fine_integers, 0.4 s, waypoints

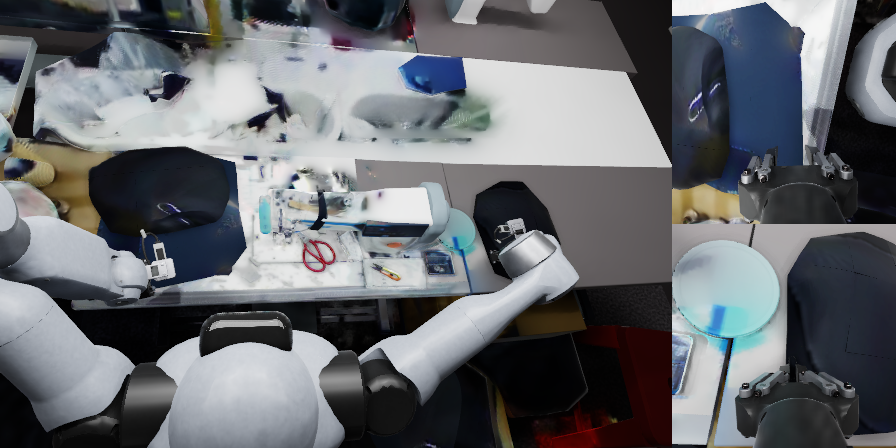R 383 -774 21, 28 -23 -93, 15 -95 28, 9. L 315 265 73, 27 6 -96, -94 -21 -27, 42. Camera 0 -11 1137, 40 -19 -90, -8 -98 18
38315,-77365,2069,28451,2757,3800,941,31519,26547,7281,-22763,18234,-2558,4239

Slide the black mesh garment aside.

38317,-78200,5994,28449,2937,3904,0,31502,26542,7273,-22732,18300,-2533,4253
